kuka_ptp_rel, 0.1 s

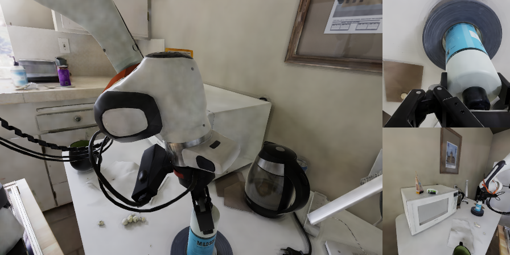R joints -16 1 -30 -152 8 169 -11, 334 -359 162, 18 -18 -97, 69 72 0, 62. Camera 65 -519 502, 71 59 -38, 66 -75 8

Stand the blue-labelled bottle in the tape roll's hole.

PTP_REL {A1 0.09, A2 -0.04, A3 -0.10, A4 0.00, A5 -0.13, A6 0.00, A7 0.11}
GRIP(22.1)
